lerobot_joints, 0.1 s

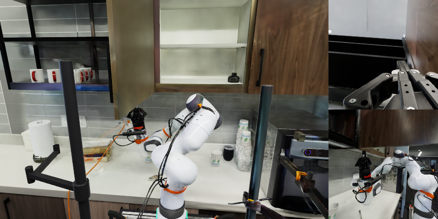R joints -49 50 68 -143 101 56 -87, 369 257 555, 1 15 99, -6 -99 15, 1. Camera -768 -43 827, 96 10 -26, 10 -99 0
{"j1.pos": -48.6, "j2.pos": 50.2, "j3.pos": 67.7, "j4.pos": -142.9, "j5.pos": 100.6, "j6.pos": 56.3, "j7.pos": -86.5, "grip.pos": 1}

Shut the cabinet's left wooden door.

{"j1.pos": -50.3, "j2.pos": 51.2, "j3.pos": 68.8, "j4.pos": -143.0, "j5.pos": 101.0, "j6.pos": 54.0, "j7.pos": -87.0, "grip.pos": 0}
